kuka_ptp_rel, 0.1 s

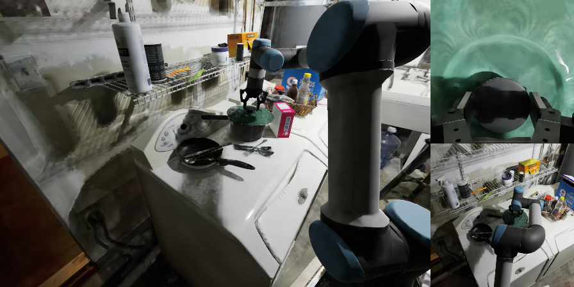R joints -208 -61 77 -107 -89 13, 673 -203 147, 3 1 -100, -67 -75 -3, 50. Camera 84 481 537, 65 -50 -57, -61 -79 1

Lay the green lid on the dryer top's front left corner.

PTP_REL {A1 0.00, A2 -0.25, A3 -0.54, A4 0.73, A5 0.02, A6 0.00}
GRIP(9.4)
